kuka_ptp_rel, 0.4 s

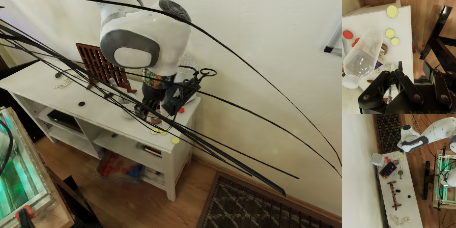R joints -64 28 30 -129 -1 140 -133, 425 -212 160, -7 34 -94, -99 -17 1, 50. Camera 182 -577 570, 50 52 -70, 69 -72 -4

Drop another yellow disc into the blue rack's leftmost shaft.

PTP_REL {A1 -1.08, A2 10.45, A3 -1.89, A4 10.67, A5 2.91, A6 -4.35, A7 0.54}
GRIP(49.5)
